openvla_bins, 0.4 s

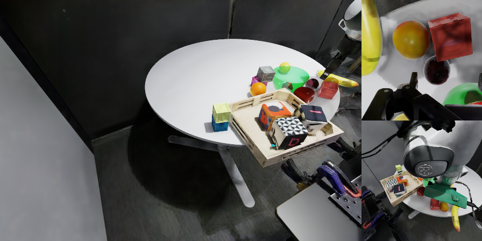R 638 -202 768, -5 62 79, -71 53 -46, 82. Camera 546, -8 -70 -71

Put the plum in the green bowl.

128 128 128 128 129 129 238
